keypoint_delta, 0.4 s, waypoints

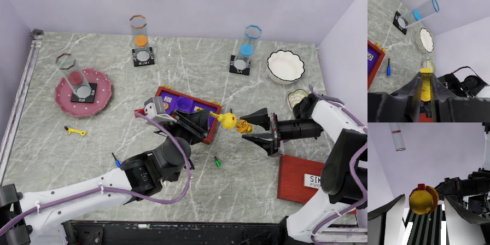R 210 690 286, -94 34 0, -5 -13 -99, 53. L 77 606 291, 31 13 94, 51 -86 -6, 11. Camera 851, 4 92 40, 100 -5 0

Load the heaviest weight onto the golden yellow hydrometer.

R506443502513534480543574492 L497499500496508501508488499
